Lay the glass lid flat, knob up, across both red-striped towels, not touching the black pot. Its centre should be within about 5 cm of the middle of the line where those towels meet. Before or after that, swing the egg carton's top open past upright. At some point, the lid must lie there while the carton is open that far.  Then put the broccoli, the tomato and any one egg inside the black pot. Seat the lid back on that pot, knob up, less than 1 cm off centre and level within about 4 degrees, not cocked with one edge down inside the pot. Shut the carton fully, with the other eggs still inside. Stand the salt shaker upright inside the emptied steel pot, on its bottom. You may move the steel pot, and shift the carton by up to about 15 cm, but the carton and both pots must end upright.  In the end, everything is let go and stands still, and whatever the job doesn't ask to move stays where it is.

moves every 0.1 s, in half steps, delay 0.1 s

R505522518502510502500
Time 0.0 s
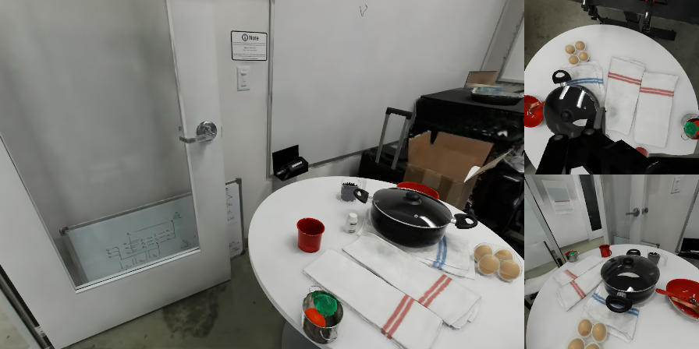C527 R609492342525597499435516426084e691425277

R507544537502520502500
R516582570505536505500
R522612596507548507500
R526632613507558507495
R529642619509562507495
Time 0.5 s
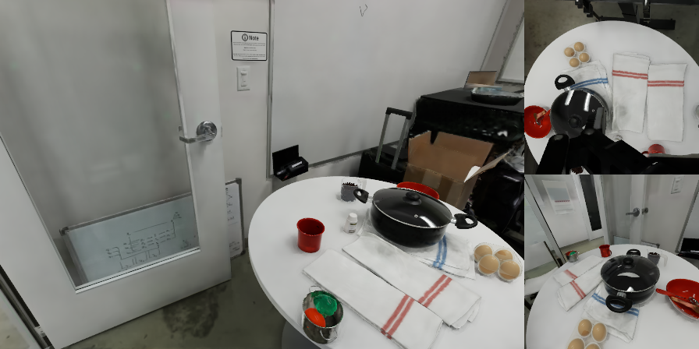C527 R612508356522598496418516445081e688425282

R527642621509564507494
R527642619511564507500
R527638619511564507500
R527638621513564506500
R527638621513564504500
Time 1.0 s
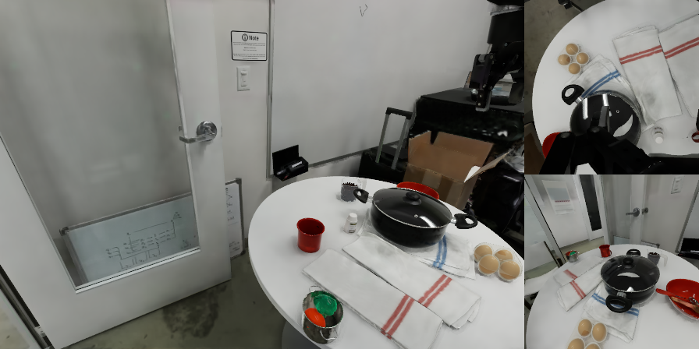C527 R616532376514599493403513479077e681427295

R528638623511564505500
R526638624511564505494
R524638626511564505494
R523638630511564505494
R521638632511564505500
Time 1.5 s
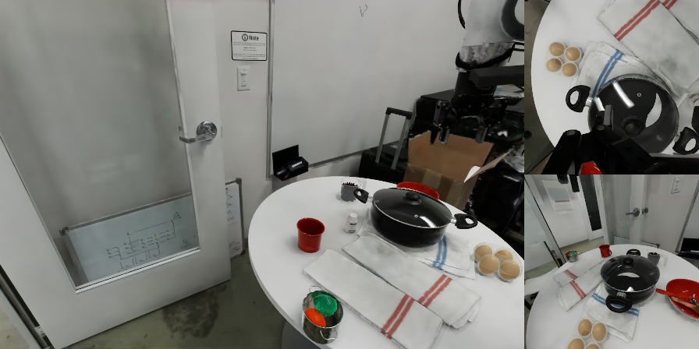C527 R622559397507600494403508521071e674433315

R519640633511564505500
R517640635509566505500
R514632625509562507500
R511624618507558507500
R506598596507546507495
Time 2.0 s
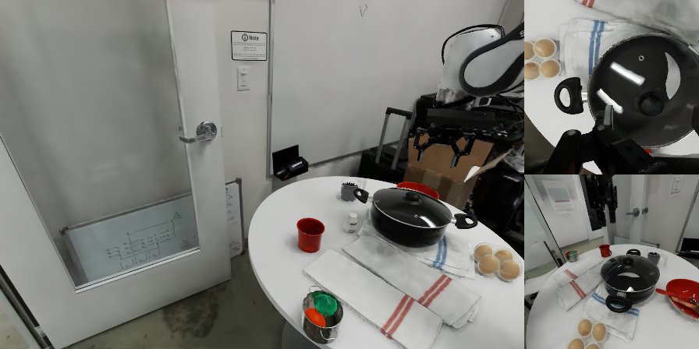C527 R628584419503600498418504557070e668447334

R501576579505538505495
R495544551503524506500
R492520531503516504500
R493504519503510504500
R494498513503506504500
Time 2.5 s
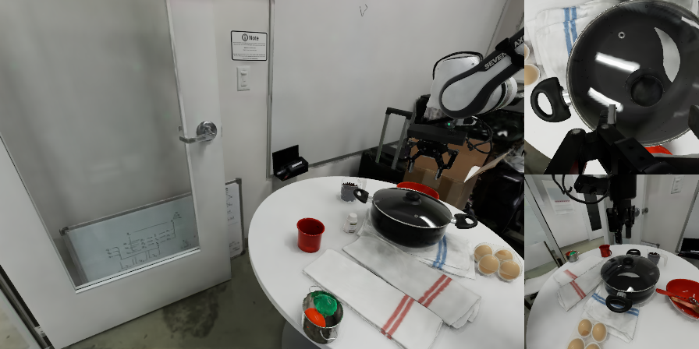C527 R628593428501600499427501568065e665456343

R495498509503506504500
R497500507
hold
hold
hold
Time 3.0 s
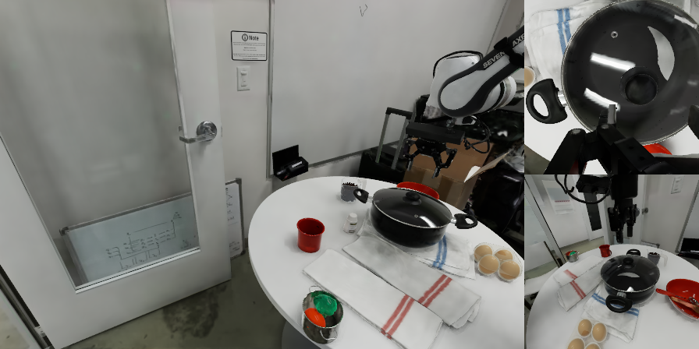C527 R628593428500600500428500570065e665456343

hold
hold
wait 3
R505524503
R507548509
R510574511
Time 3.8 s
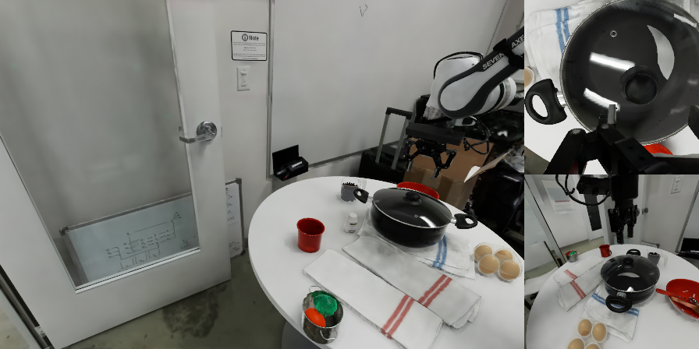C527 R628595429500600501429499570065e664458344

R510590515
R506584513
R502574512
R498556512
R495544511
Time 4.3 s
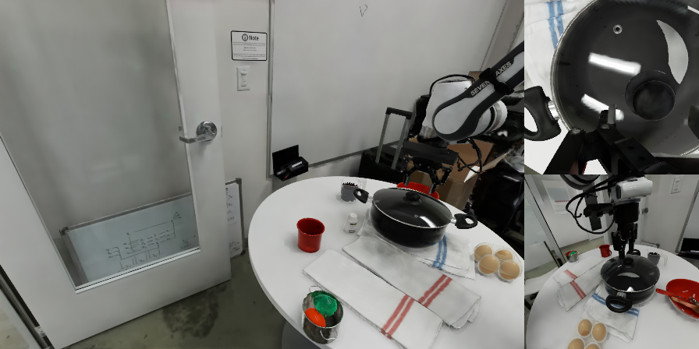C527 R630610429500600501429500571065e662466349

R497536510
R497532508
R497522507
R499512506
R499504506
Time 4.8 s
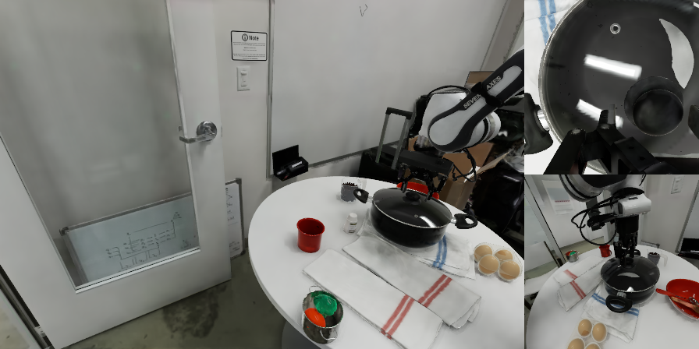C527 R630616430500600501429500571065e661471351

R499500504
R499500504
hold
R500500502498496500460
R500500502498496500460
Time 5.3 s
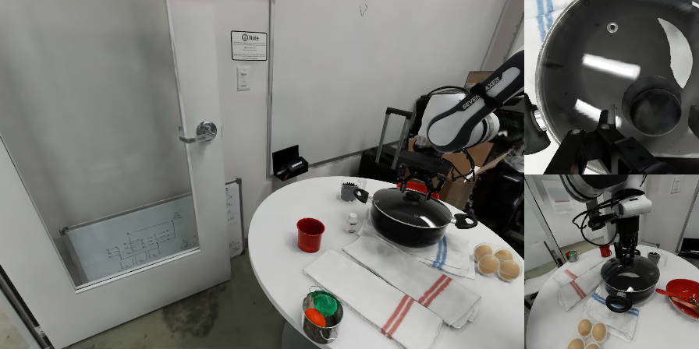C527 R629615430500600501429499570063e661471351

R500500500498498500460
R500500498498498500460
R499500496498500500460
R499500496498500500460
R499500496498500500460
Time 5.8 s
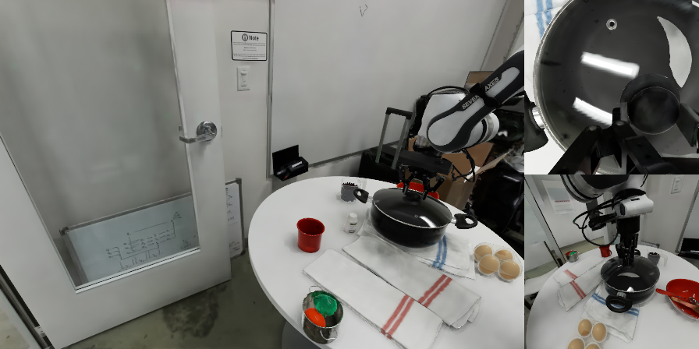C527 R630616431500600501428499570045e661471351

R499500496
R499500496
R499500496
R499500496
R499484496
R499468496
R499444496
R499422496
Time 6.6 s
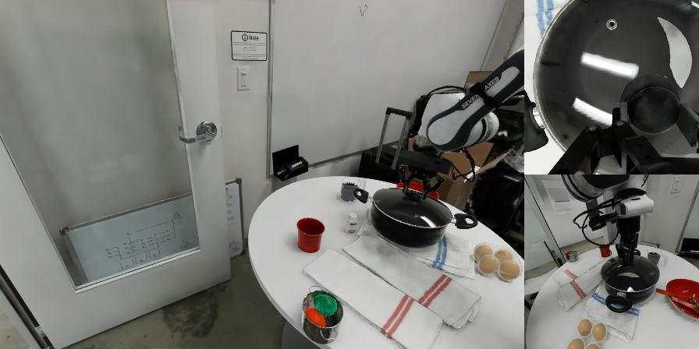C527 R630615431500600500428500570045e662471351

R500424498
R500434498
R501450496
R503464492
R503470492
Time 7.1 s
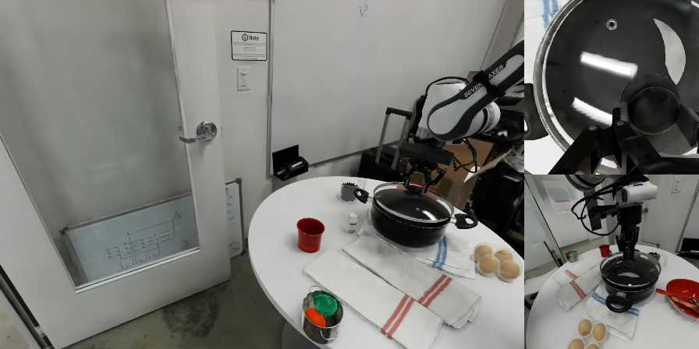C527 R629609431500600499428501569045e663467350

R503472493
R502476498
R500484500
R500494502
hold
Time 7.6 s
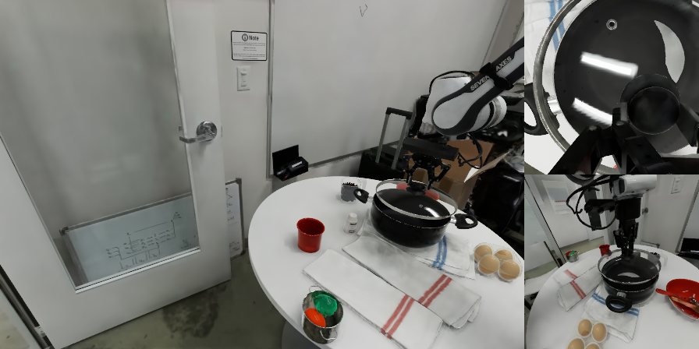C527 R630605430500600500428500569045e663464348

R499506504
R499508506
R497506507
R497506508
R497506507
R499506506
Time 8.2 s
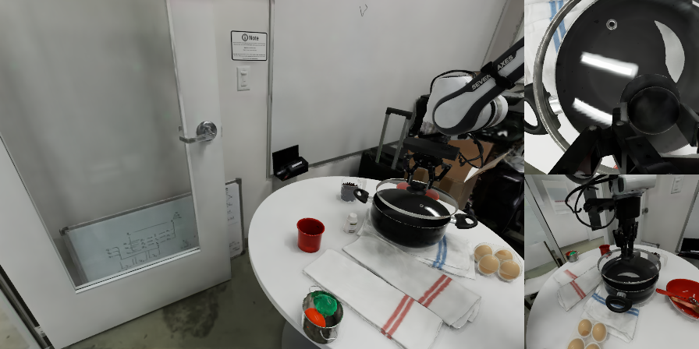C527 R630605430500600500428500569045e663464348

R499506504
R499506504
R499504504
R499502504
R499500506
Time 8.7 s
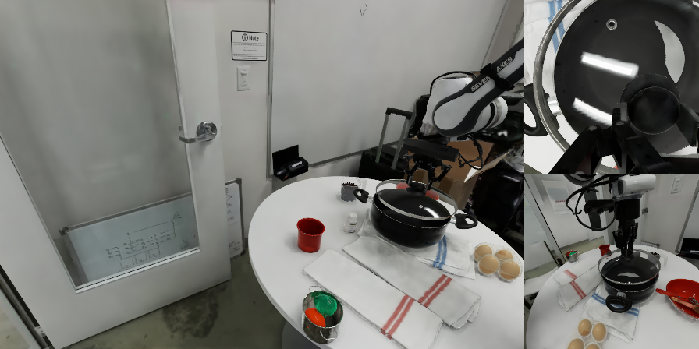C527 R630606430500600500428500569045e663464348

R499500506
R501500504
hold
hold
hold
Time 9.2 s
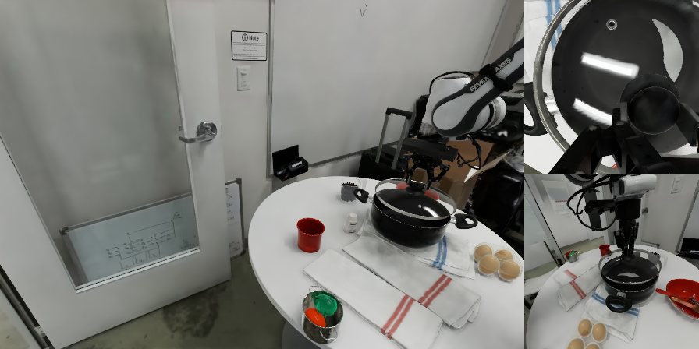C527 R629605431500600501428499570045e662463347

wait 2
R492476489
R485454478
R457444439
R435438400
R419448360
R412460337
R415470330
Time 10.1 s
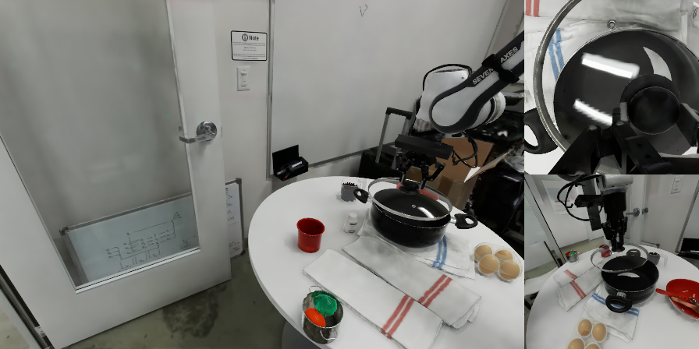C527 R615600417500600500428500570045e658459340

R418478334
R423486341
R424492347
R432524362
R438556376
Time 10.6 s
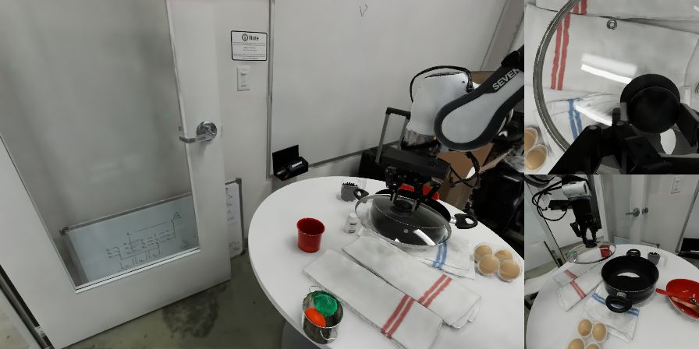C527 R595601388500600499428501570045e648455330

R456598405
R470634432
R484648462
R492650483
R492628499
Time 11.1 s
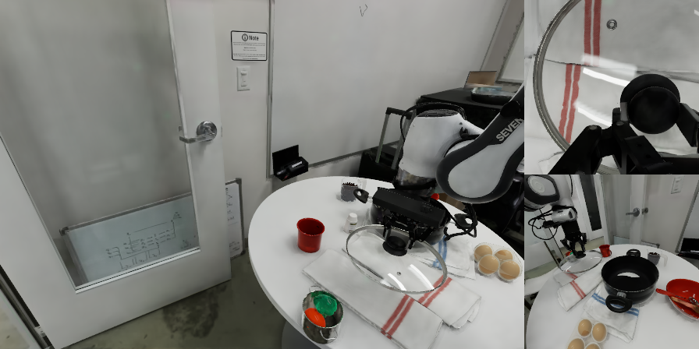C527 R589624373501600500428501570045e638466329

R489606508
R487576508
R487556508
R488532504
R490514501
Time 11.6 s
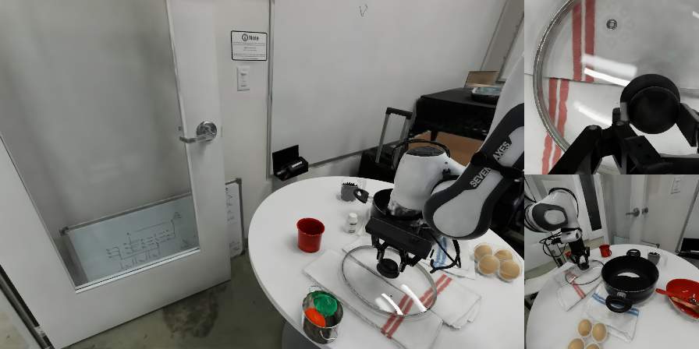C527 R589638374501600500428501570045e633478332

R494504499
R496498499
R497498496498498502517
R499498494498498502517
R501498494498498502517
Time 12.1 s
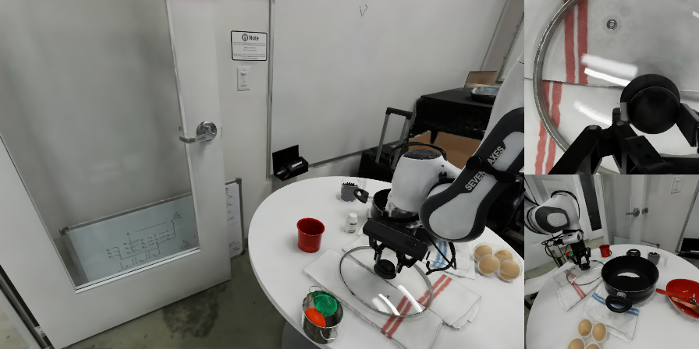C527 R588638375500600501428500570054e632479333

R501500494498498500512
R505502491
R505502491
R505502491
R505502491
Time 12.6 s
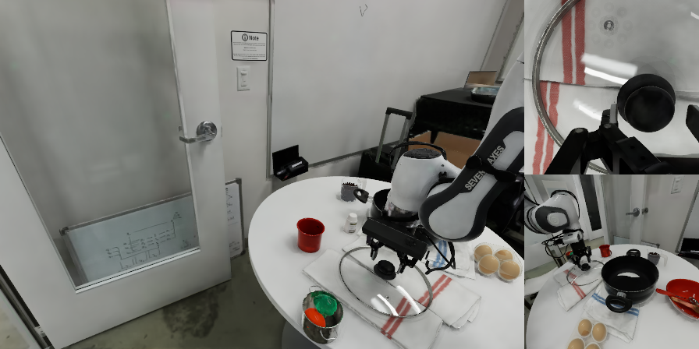C527 R587638375500600501428499570062e632479333

R507502493
R506500497
R504500499
hold
hold
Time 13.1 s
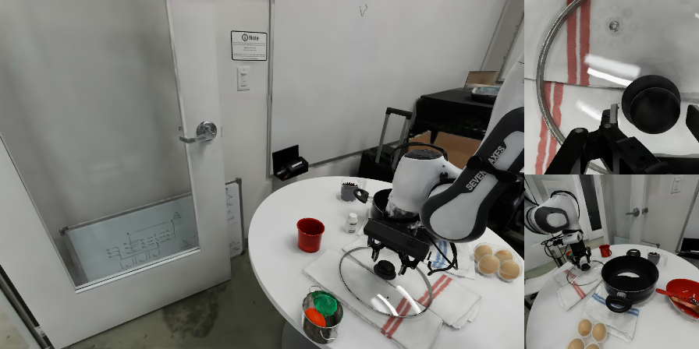C527 R588638374500600500428500569062e633479333

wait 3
R500470500
R502444500
R537416507502494502500
R575398516503488504500
R623410527503484506492
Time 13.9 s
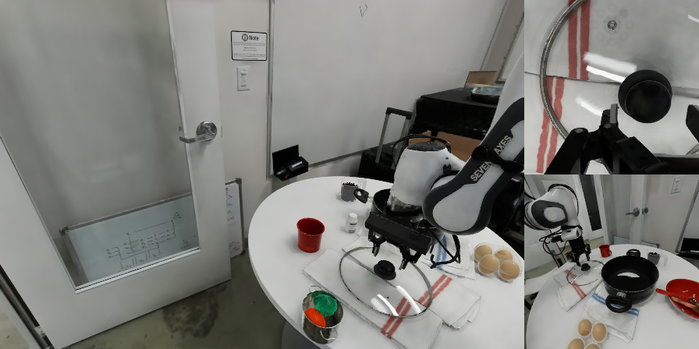C527 R590631375499600500426499567062e637473334

R654430534505482507492
R673454536505482507489
R675470534507482507495
R668478532507480507491
R660480534507480509495
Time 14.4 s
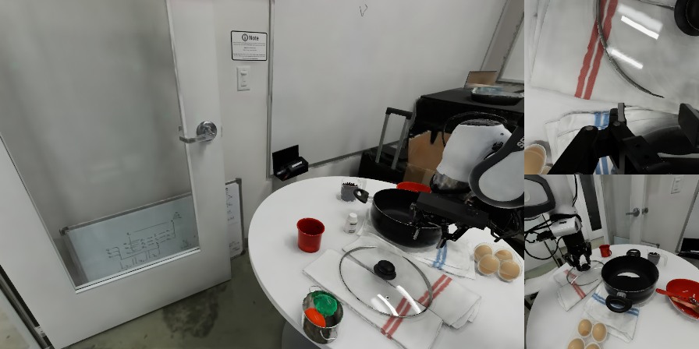C527 R622622384496600502420496560049e655461340

R655478536507480509491
R653478541507480509495
R654478543507480509492
R652478545507482509500
R650478545507482509492
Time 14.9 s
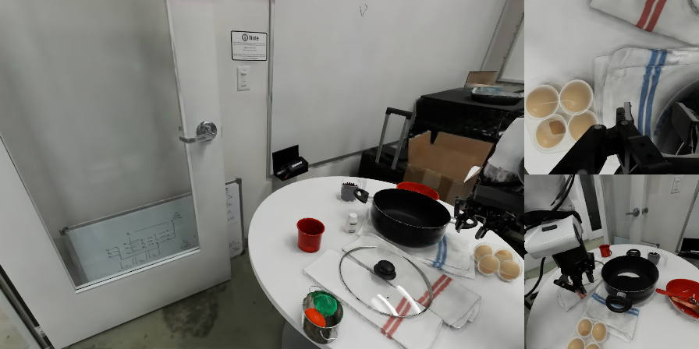C527 R658619391492600503414491550035e681457347

R650480547507482509495
R638482545507482509492
R627484540507484507500
R596488533505486505500
R569490529505488503500
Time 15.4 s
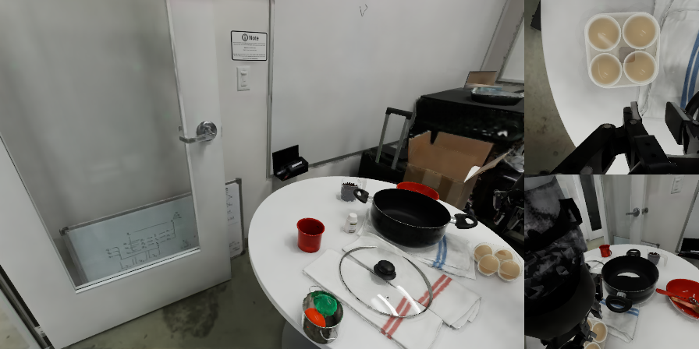C527 R683617397487599506411486542027e703456347

R534494523502492502500
R509498519500494500500
R496500515
R494500515
R498502514
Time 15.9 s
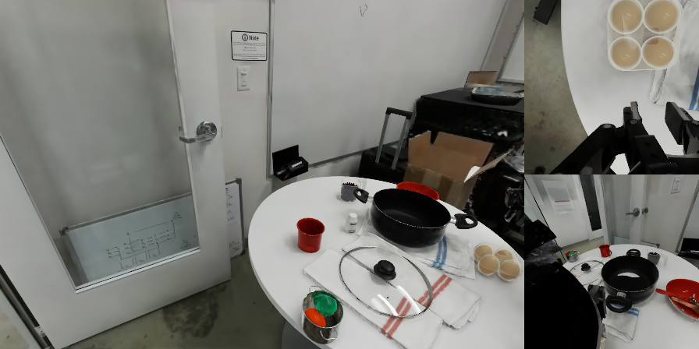C527 R687616398485599506410484540027e710456346

R502502514
R502502512
R501504508
R501504504
R500506502
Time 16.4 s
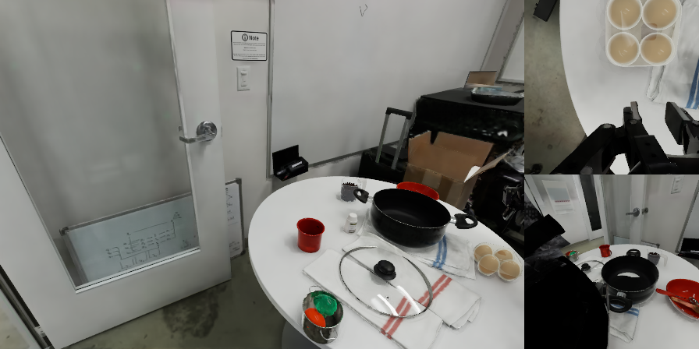C527 R687615400486599506409485538027e710456346

R500506500
R500506500
R502504500
hold
hold
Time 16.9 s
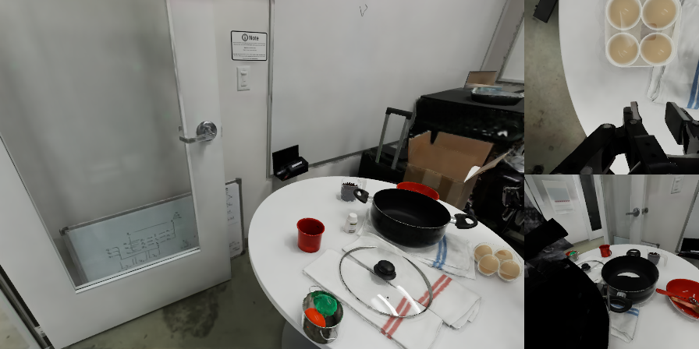C527 R687616400486599505409485539027e710457347

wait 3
R494530501
R488558504
R483594507
R475622510
R475624512
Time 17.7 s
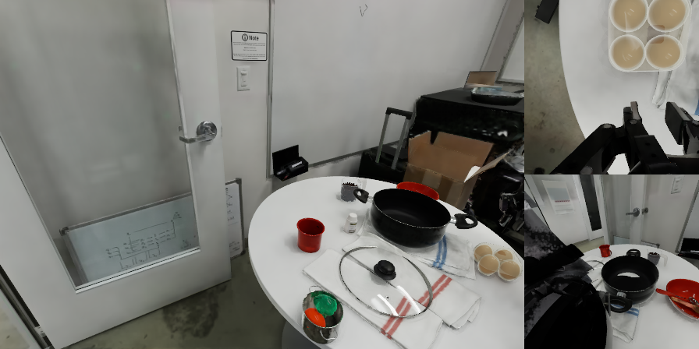C527 R686625400487599504409486538027e708463351

R480618515
R484594516
R491574520507502503500
R494544517506502501500
R498524514
